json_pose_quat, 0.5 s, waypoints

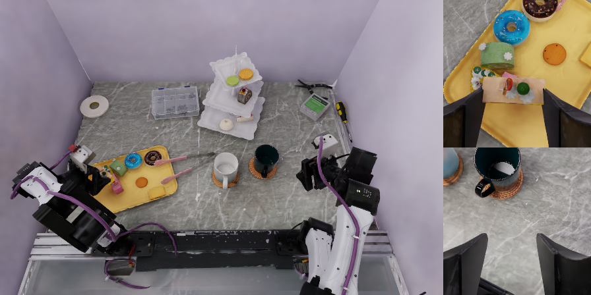R 181 -284 197, 72 36 -59, 45 -89 0, 59. L 209 385 115, 69 -51 -51, -59 -81 3, 61. Camera -183 4 944, 52 -3 -86, -1 -100 2
{"right": {"position": [0.181, -0.284, 0.197], "rotation": [0.106, -0.868, -0.206, -0.439], "gripper": 0.059}, "left": {"position": [0.209, 0.385, 0.115], "rotation": [0.163, 0.830, -0.262, 0.465], "gripper": 0.061}}

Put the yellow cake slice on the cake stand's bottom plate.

{"left": {"position": [0.305, 0.233, 0.196], "rotation": [0.136, 0.830, -0.227, 0.491], "gripper": 0.051}}
